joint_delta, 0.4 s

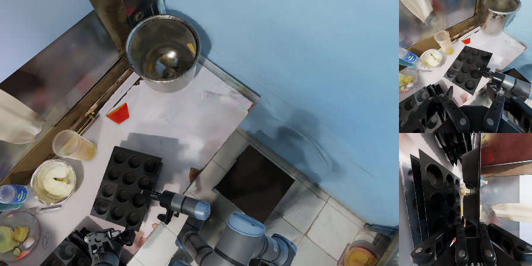R joints -42 -125 -124 53 102 -93, 500 226 185, 47 84 -26, 13 22 97, 29. L joints -44 -53 -111 -85 70 42, 374 291 421, 47 1 -88, 2 -100 0, 88. Camera 419 -29 1478, 22 -5 -98, -22 -97 0

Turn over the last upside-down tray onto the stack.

R501473502525499500471
